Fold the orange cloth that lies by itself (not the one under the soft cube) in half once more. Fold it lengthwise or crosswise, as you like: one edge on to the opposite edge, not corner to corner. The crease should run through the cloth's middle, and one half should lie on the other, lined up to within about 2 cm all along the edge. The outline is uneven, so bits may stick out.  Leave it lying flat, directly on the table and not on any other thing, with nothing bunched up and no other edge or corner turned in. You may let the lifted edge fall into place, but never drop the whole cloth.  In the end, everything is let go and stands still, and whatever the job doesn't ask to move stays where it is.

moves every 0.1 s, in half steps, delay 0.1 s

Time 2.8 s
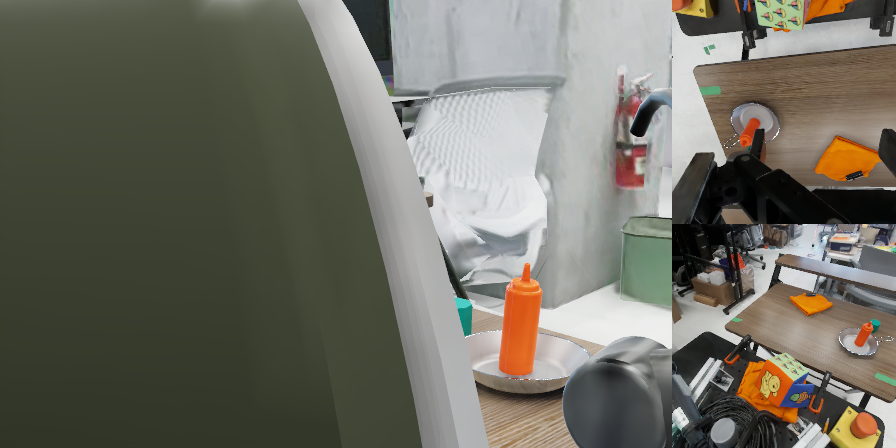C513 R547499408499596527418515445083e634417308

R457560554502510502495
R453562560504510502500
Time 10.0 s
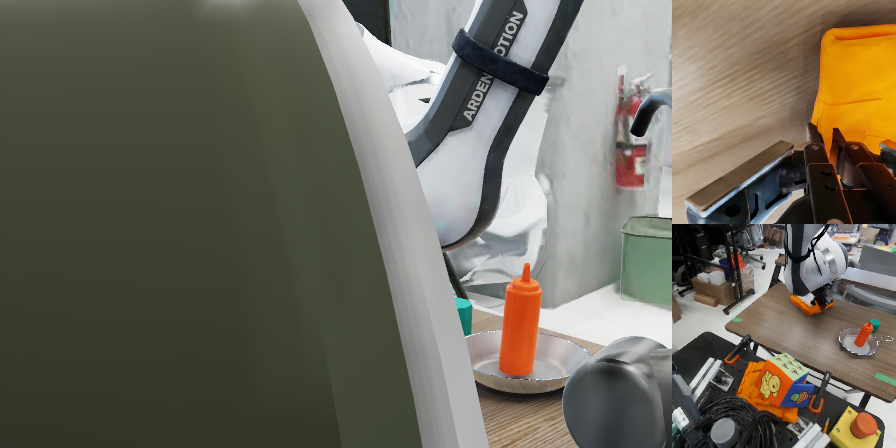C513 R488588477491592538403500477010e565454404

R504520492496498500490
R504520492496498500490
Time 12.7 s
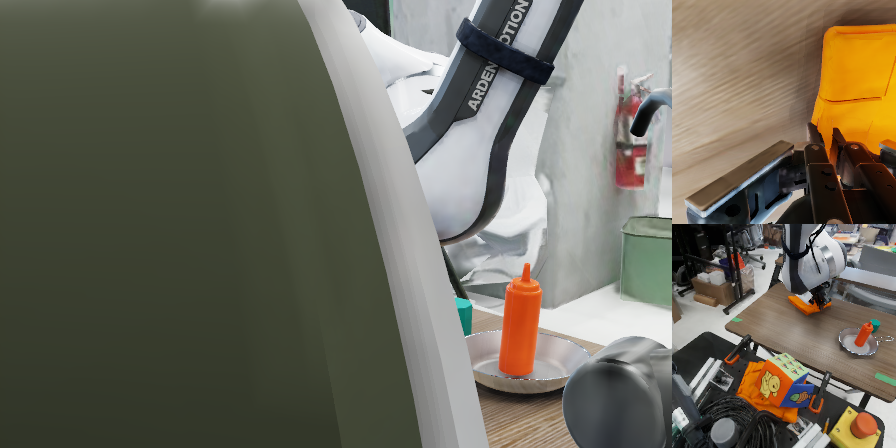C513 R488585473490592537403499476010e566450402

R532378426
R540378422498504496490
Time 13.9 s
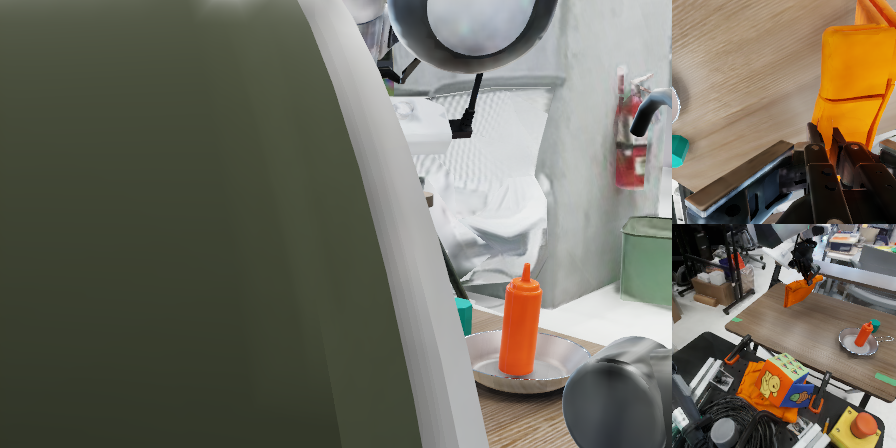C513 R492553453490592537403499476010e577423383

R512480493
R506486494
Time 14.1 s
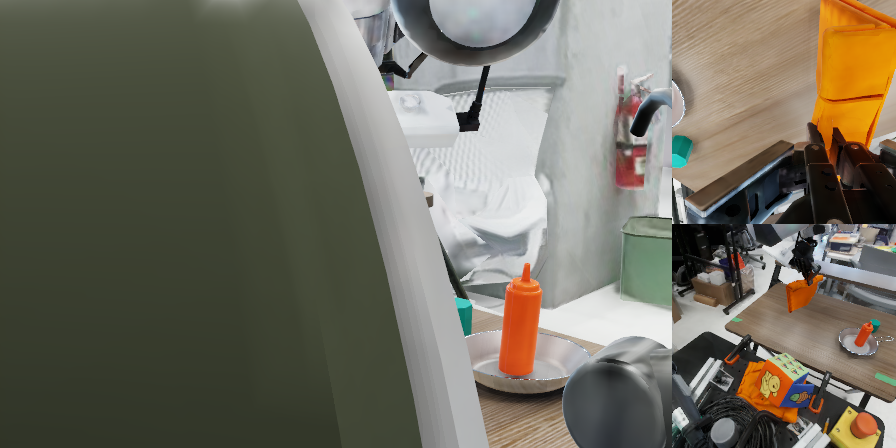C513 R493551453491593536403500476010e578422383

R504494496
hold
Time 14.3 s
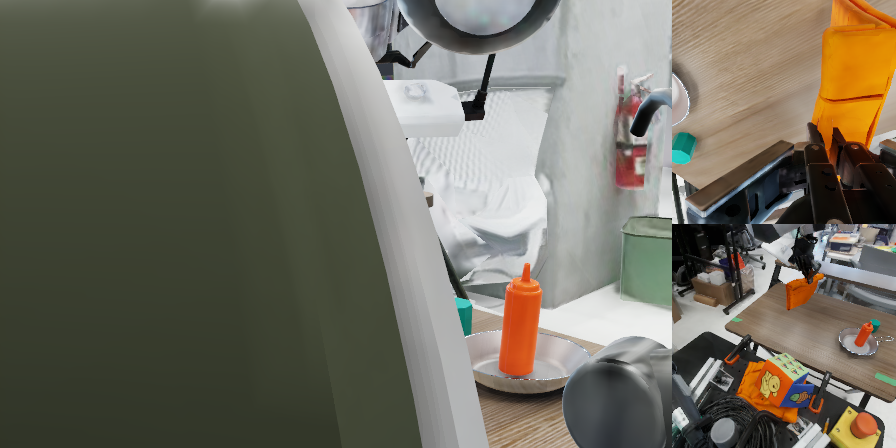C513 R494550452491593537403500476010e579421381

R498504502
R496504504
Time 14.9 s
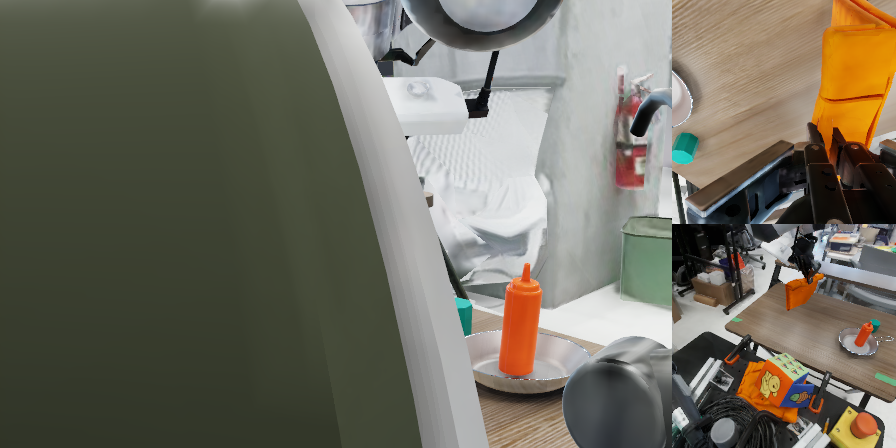C513 R495550452491593537403501476010e579420381

R494504504
R494504504
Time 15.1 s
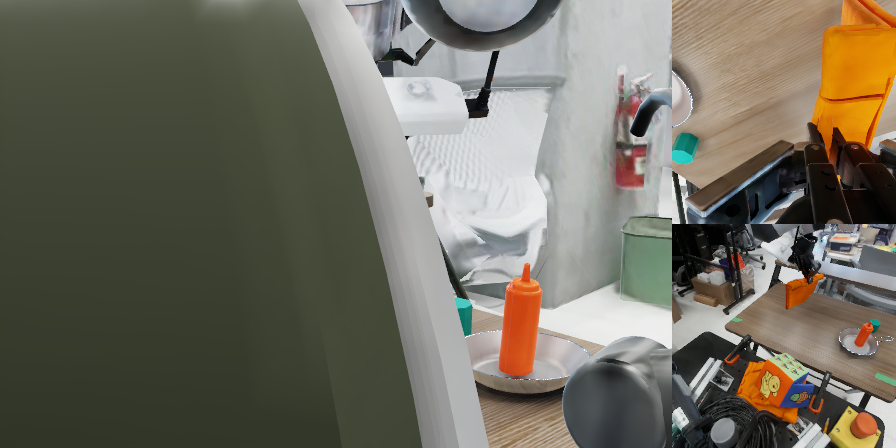C513 R495550452491593537403501476010e579420381

R494504504
R494504504
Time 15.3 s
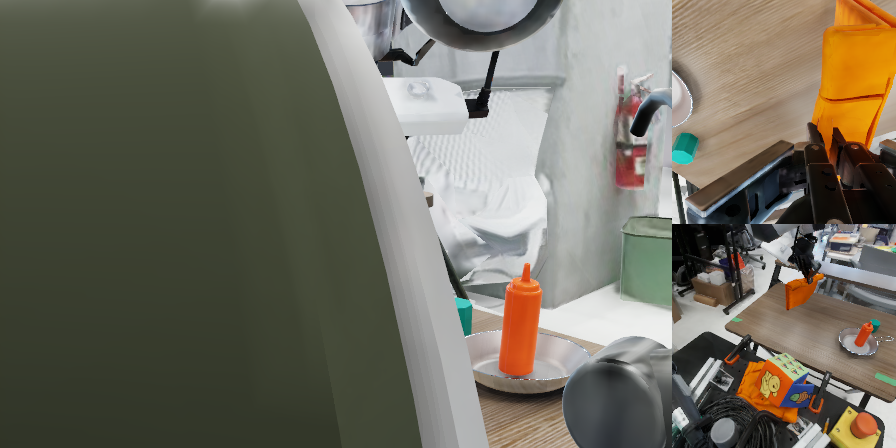C513 R495550452492593537403501476010e579420381

R494502504
R496502502
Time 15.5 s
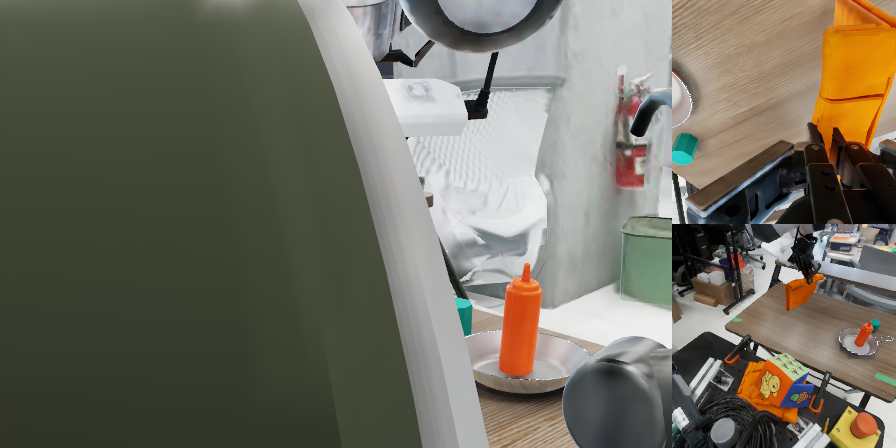C513 R494550452491593536403500476010e579421381

hold
hold
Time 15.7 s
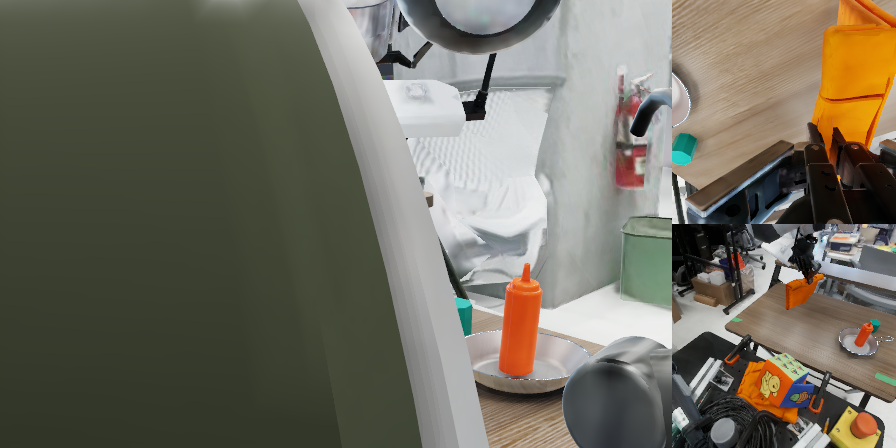C513 R494550452491593536403500476010e579421382

hold
hold
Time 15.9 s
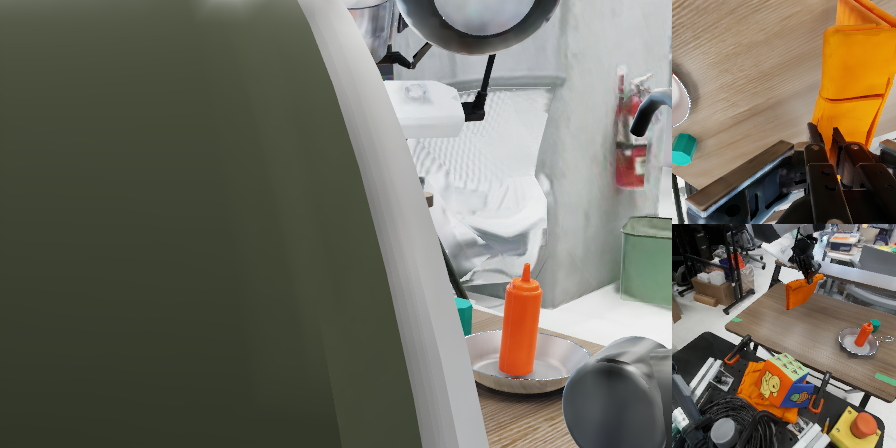C513 R494550452491593536403500476010e579421382

hold
hold
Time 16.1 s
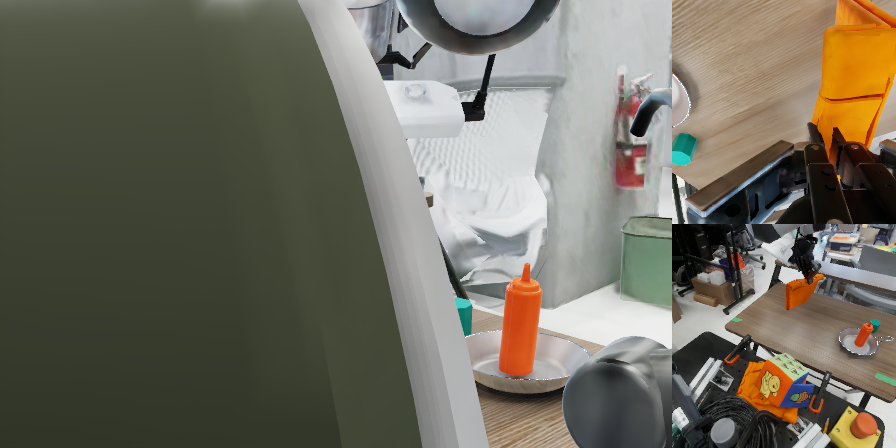C513 R494550452491593536403500476010e579421382

R498526498
R496554498
R482564497
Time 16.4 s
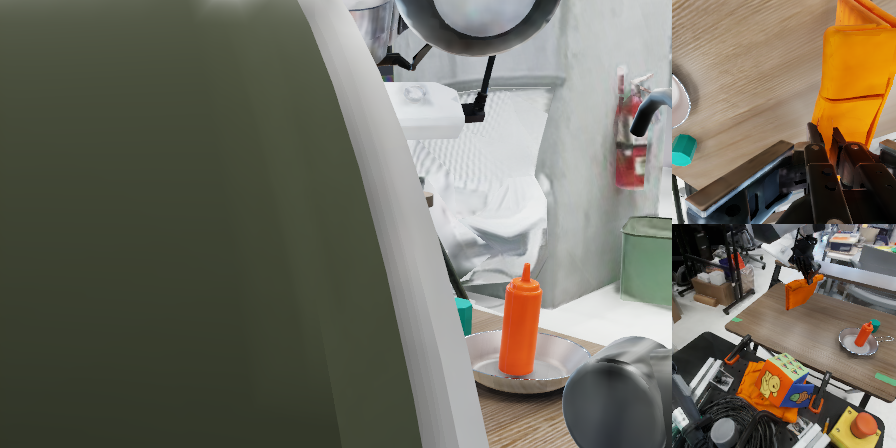C513 R494552452492593536403501476010e578422383

R470564496
R444552493
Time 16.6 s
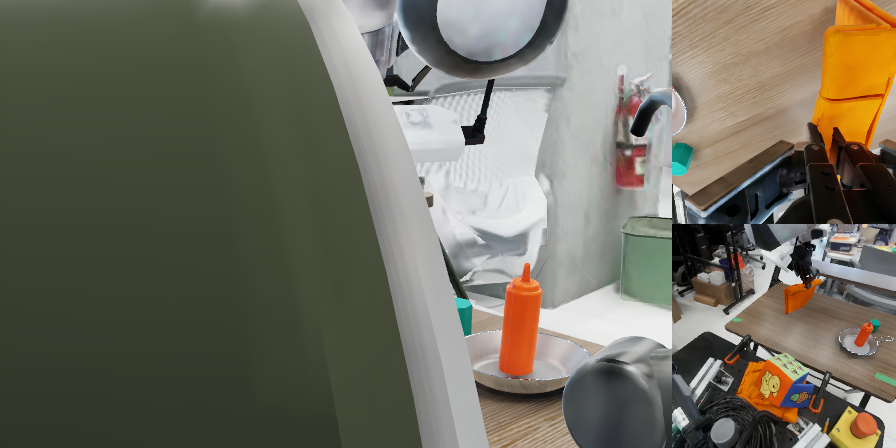C513 R494556451492593535403501475010e577423384

R422540492
R434524496
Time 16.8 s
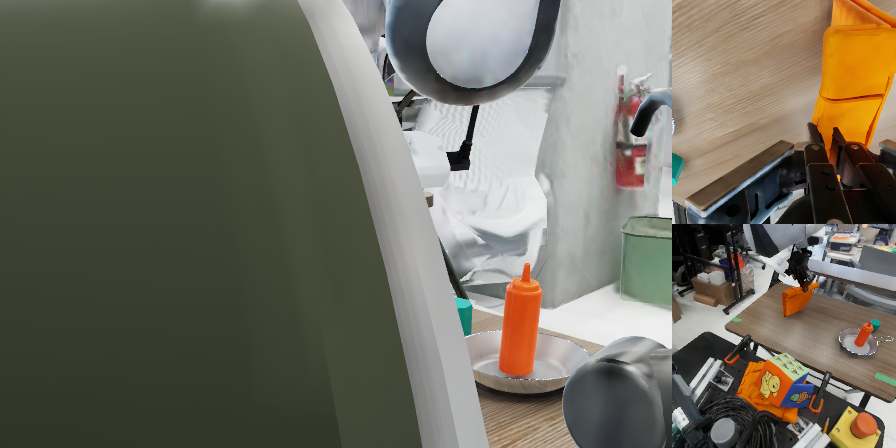C513 R488561449491593534403500475010e573427386

R432528496
R434536498504504500491
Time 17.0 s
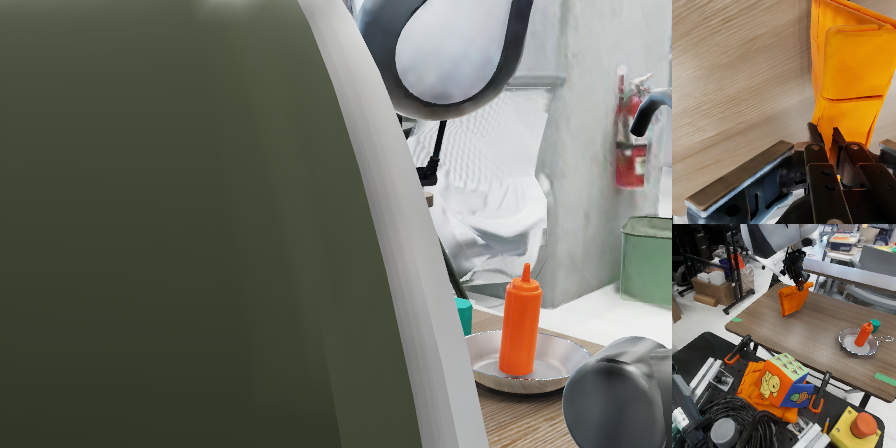C513 R483562448490593534403499474010e570429387

R438538499504504498491
R434544496504504498491
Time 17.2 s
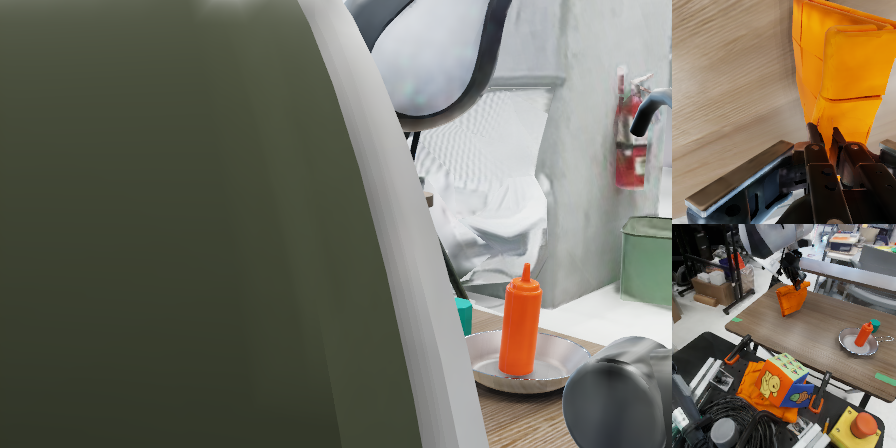C513 R478564447490593534403499474010e567432387

R438544499504506498491
R442542501504506498491
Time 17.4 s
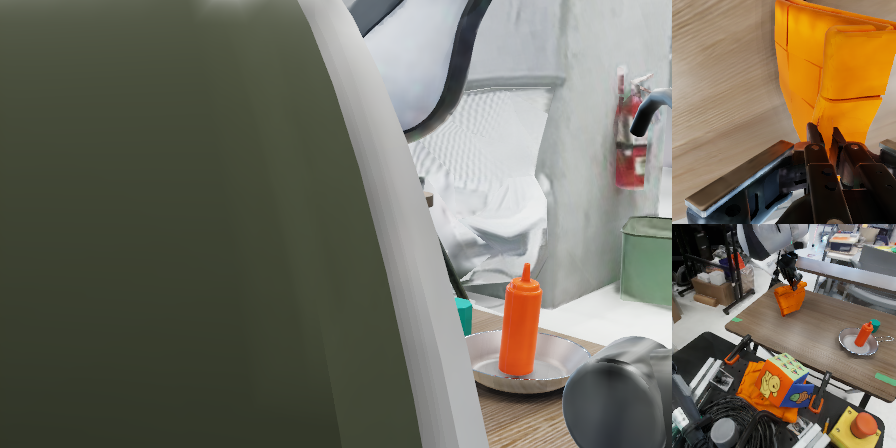C513 R474567446490593534403499474010e564435388

R452536503504506498491
R462528506504504498491
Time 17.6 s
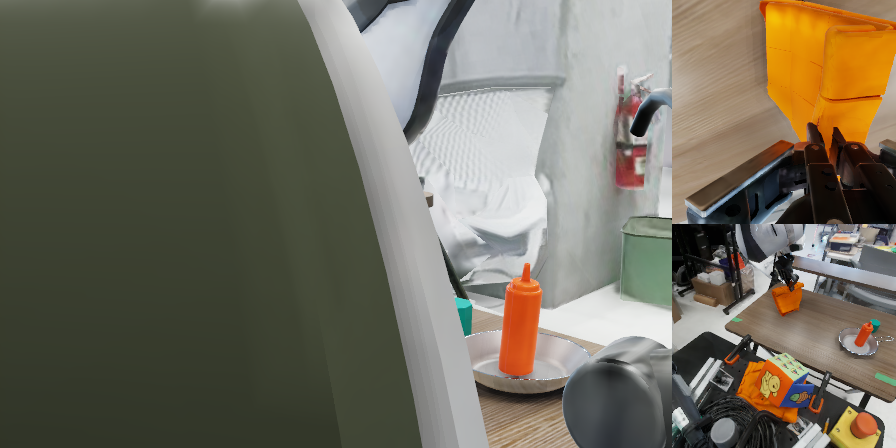C513 R469570444490594534403499474010e561439389

R470522506506504500491
R476518507504506500491
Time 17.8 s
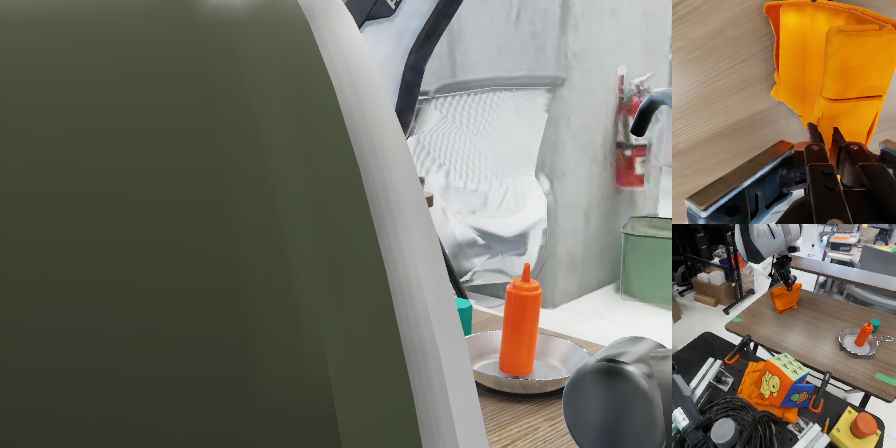C513 R466572444490593534403499474010e559441389

R480514505504506498491
R482512505504506498491
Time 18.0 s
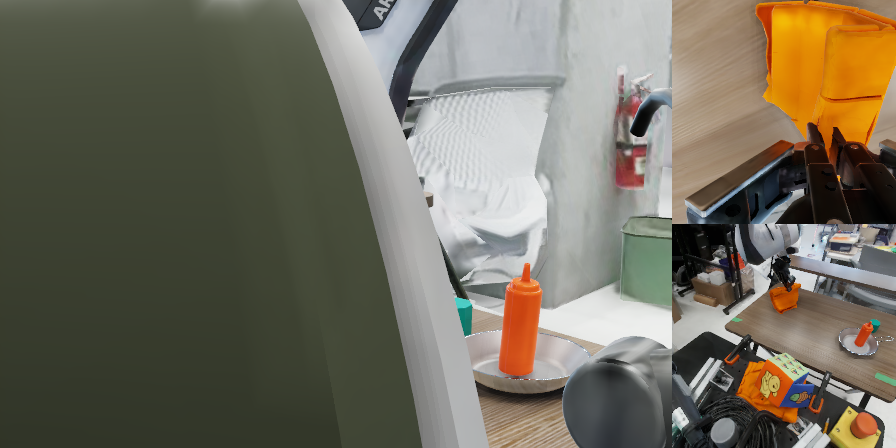C513 R465573444490593534403499474010e558442389

R484512503504506498491
R484512503504506498491
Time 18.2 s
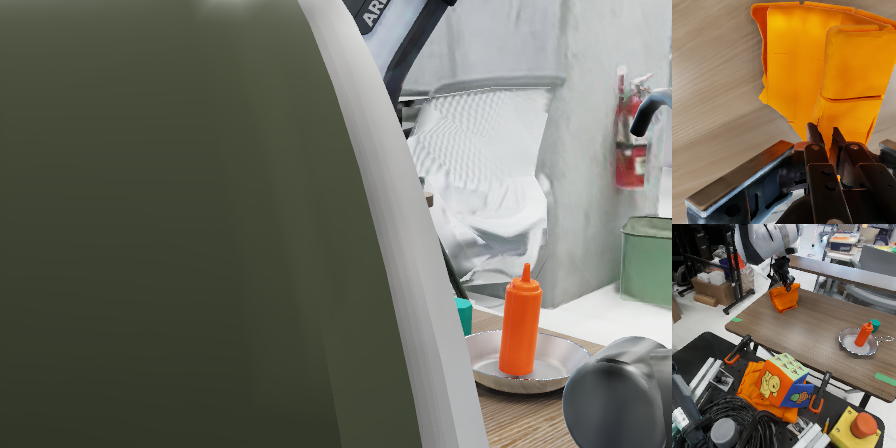C513 R463573444490593534403499474010e557443389

R488512503504504498491
R492510504504504498491
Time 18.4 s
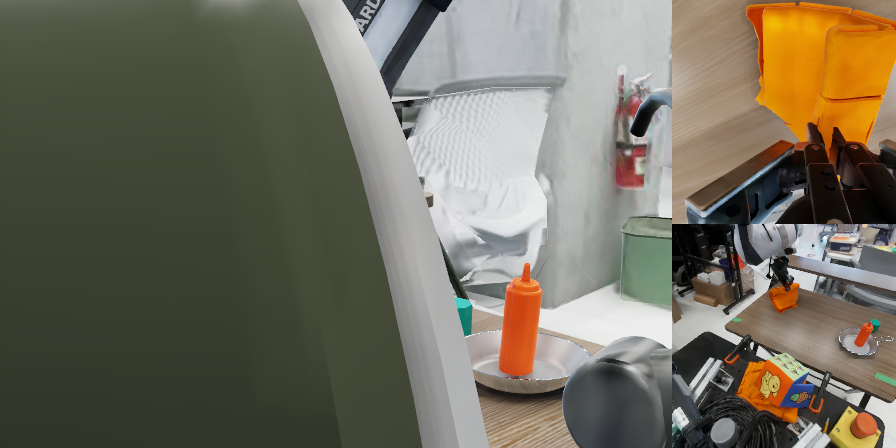C513 R462574444490593535403499474010e556445389

R498508506504506498491
R502504506504506498491
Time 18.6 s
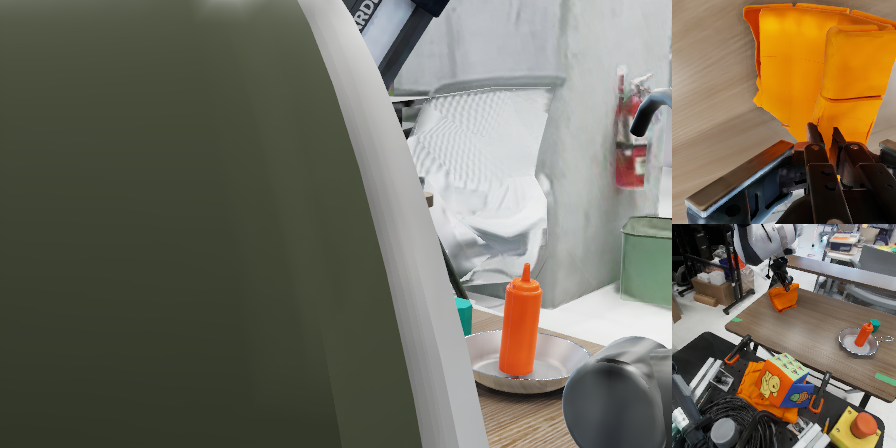C513 R461575444490593535403499474010e556445389

R504502506504506498491
R504502506504504498491
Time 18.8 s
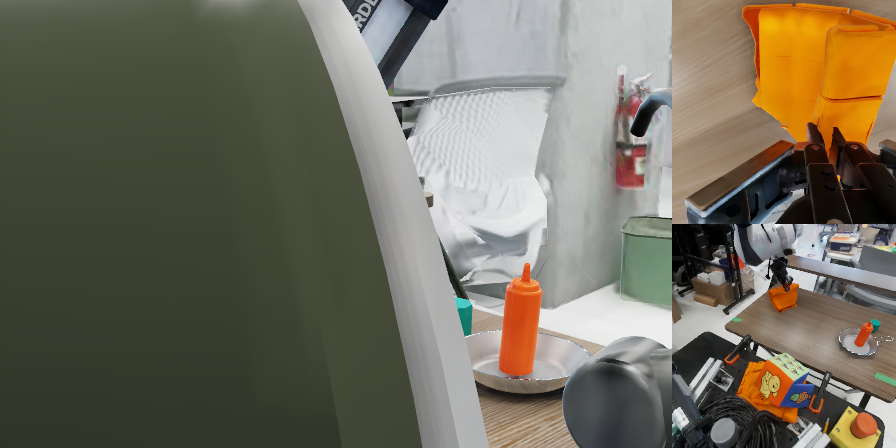C513 R461575444490593535403499474010e555445389

R504502506504504498491
R504502504
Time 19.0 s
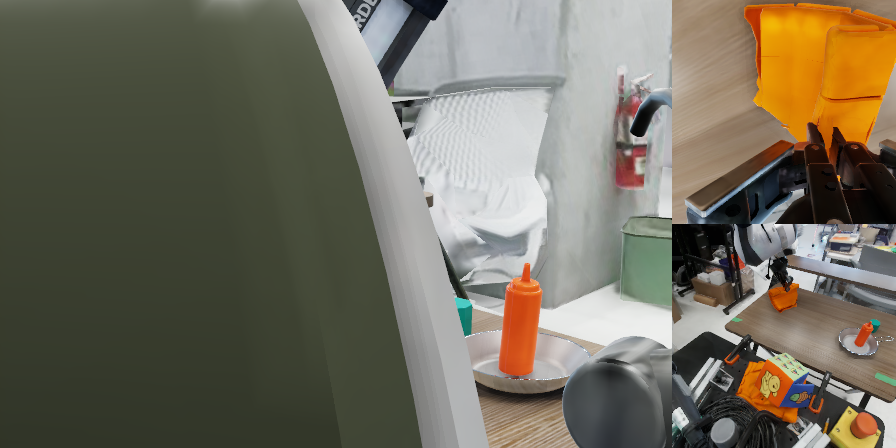C513 R461575444490593535403500475010e555445389

hold
hold
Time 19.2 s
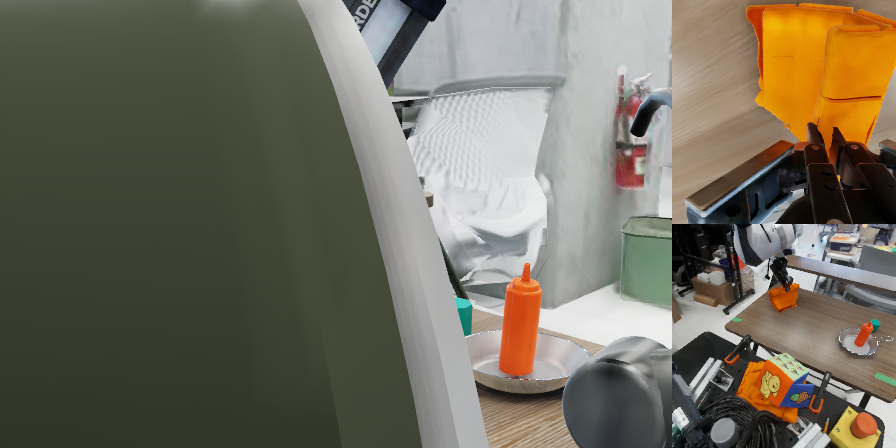C513 R461575444491593536403500476010e555445388

hold
hold
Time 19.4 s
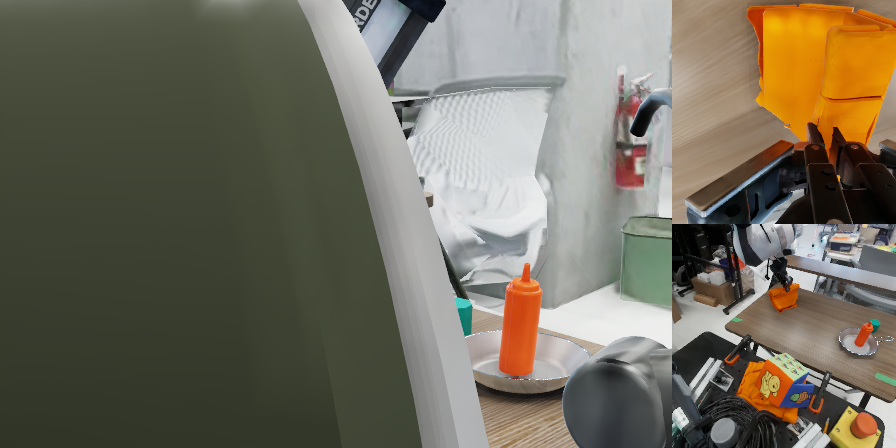C513 R461575444491593536403500476010e555445388

hold
hold
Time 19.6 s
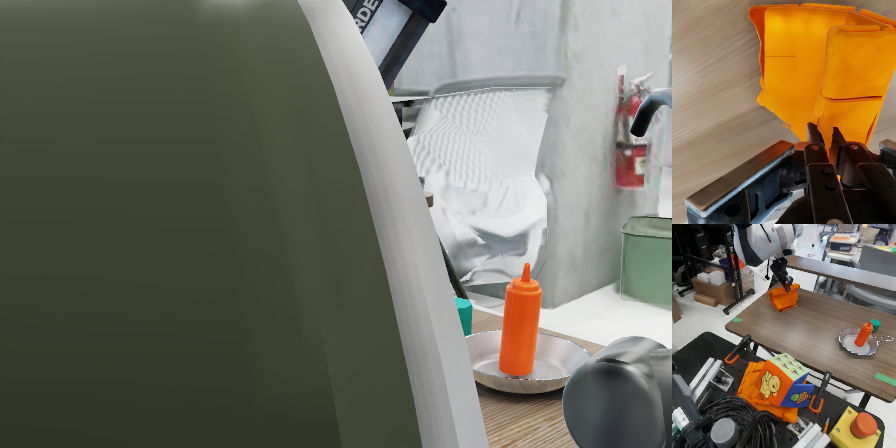C513 R462575444491593537403500476010e555446388

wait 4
R518498503
R538496508
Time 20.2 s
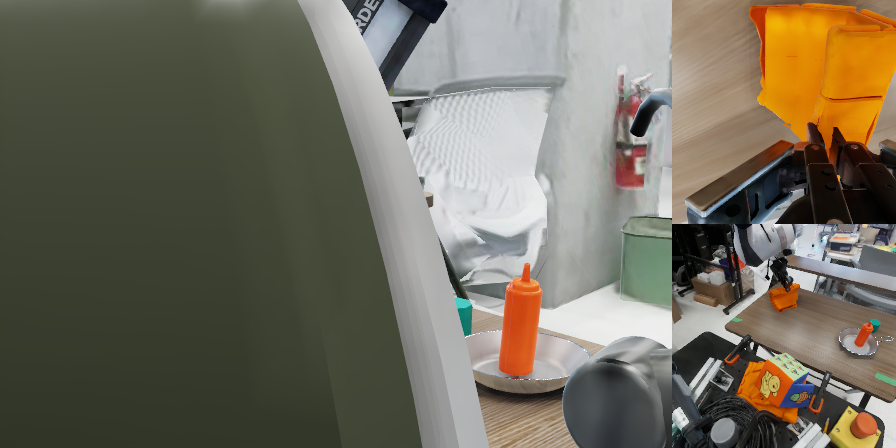C513 R462575445491593537403501476010e555446388

R551512511
R556522507
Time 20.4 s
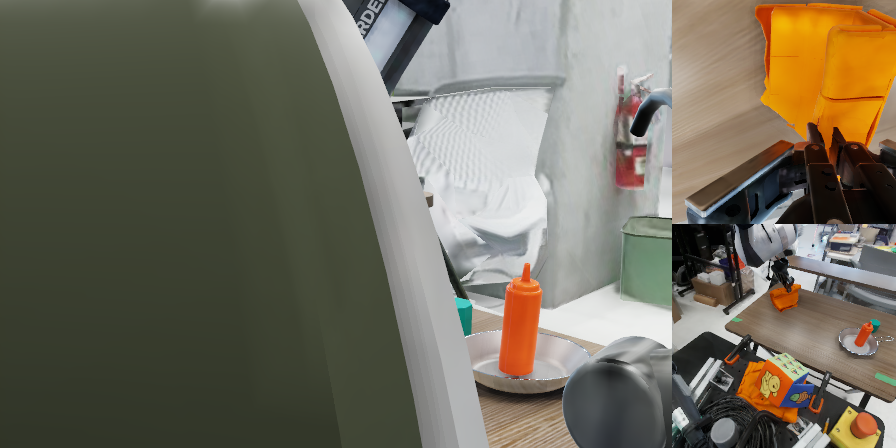C513 R464576446492592538403502476010e555446389

R554526501
R540520496
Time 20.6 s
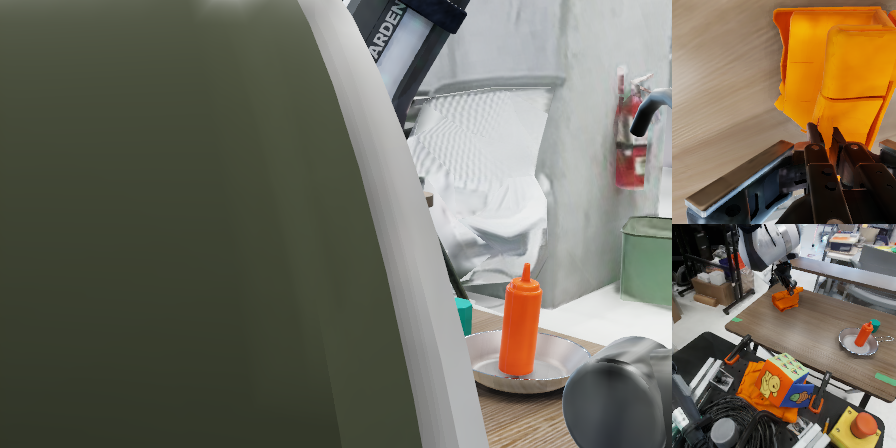C513 R467578448493592538403502476010e555446389

R530518492
R523516491
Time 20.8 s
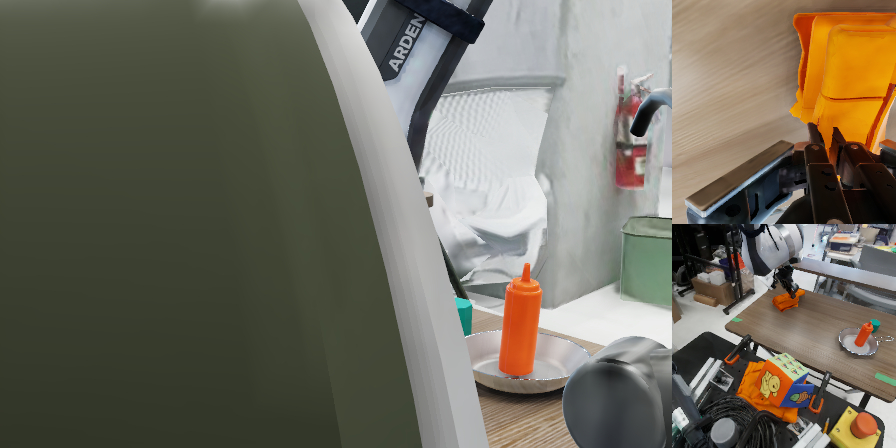C513 R470580448493592538403502476010e556446390

R521516491
R519516491
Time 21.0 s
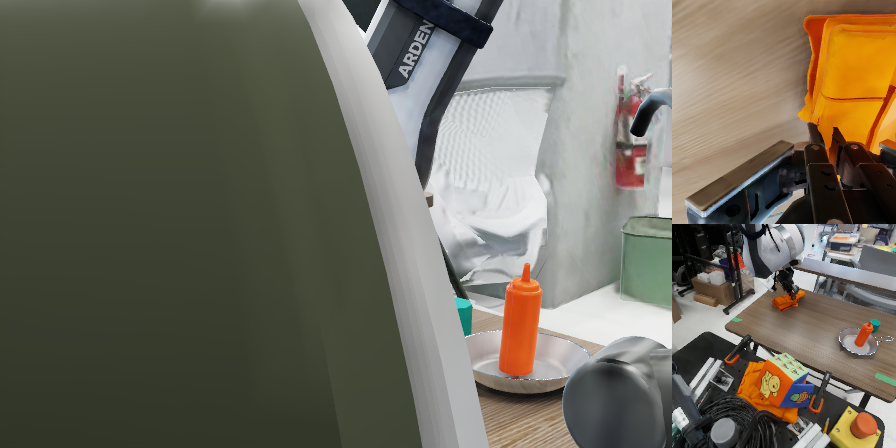C513 R471581448493592538403502476010e556446390

R515514491
R513514491
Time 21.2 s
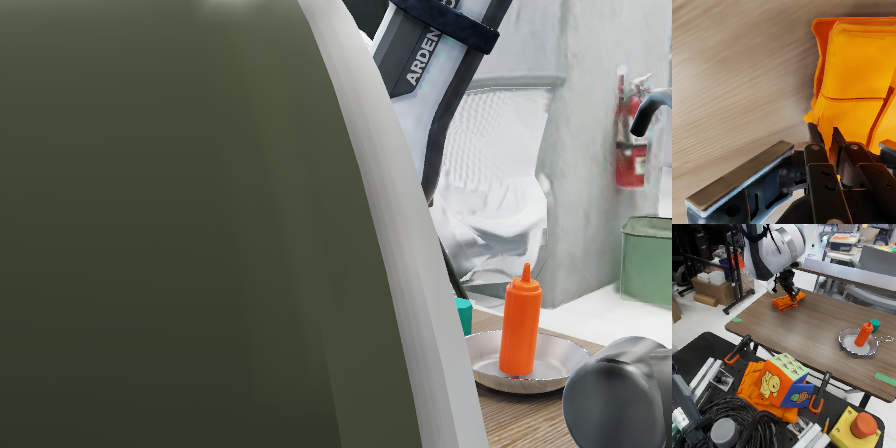C513 R472582448493592538403502476010e556446390

R513516491
R510514493
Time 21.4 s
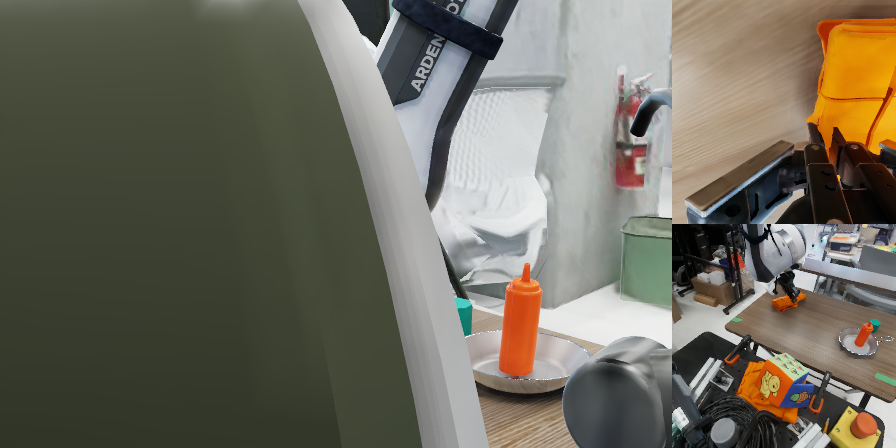C513 R473584448493592538403502476010e556447390

R509510490
R507504490
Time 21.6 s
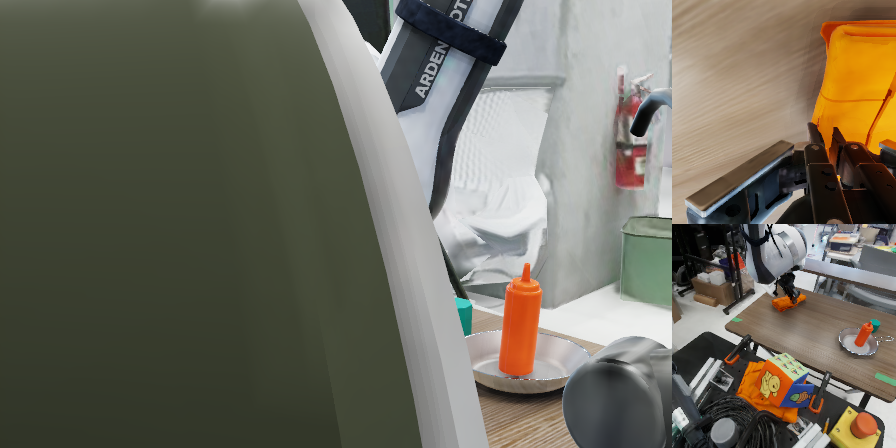C513 R473585449492592538403502476010e556447391

R505502490
R505502490
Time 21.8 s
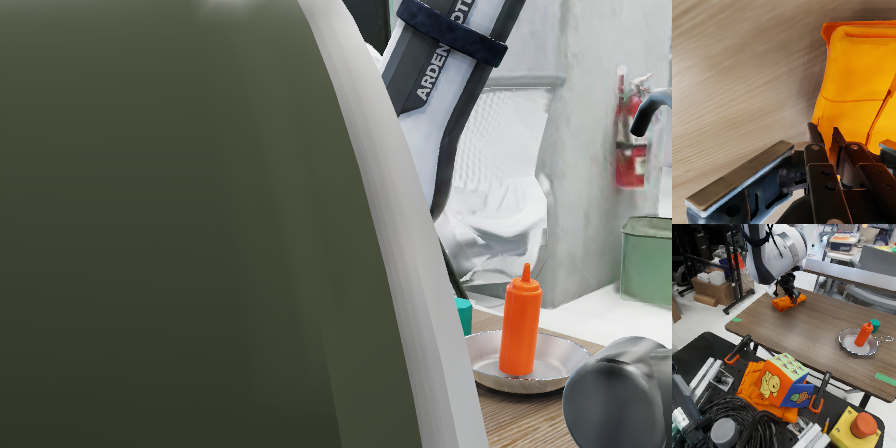C513 R473585449492592538403502476010e555447391

R505502490
R507502490
